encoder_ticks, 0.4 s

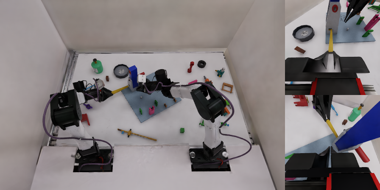R joints 34 117 69 20 -44 -37, 370 75 85, 13 93 -34, 96 -4 26, 2. L joints 15 104 44 9 72 48, 365 244 59, 44 -87 -24, -89 -46 2, 19. Camera -169 41 950, 50 1 -87, -1 -100 -1
2440,3376,2829,2275,1552,1627,2,2218,3229,2551,2149,2864,2595,19

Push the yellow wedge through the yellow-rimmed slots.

2457,3404,2837,2257,1562,1521,2,2220,3239,2551,2170,2854,2592,0
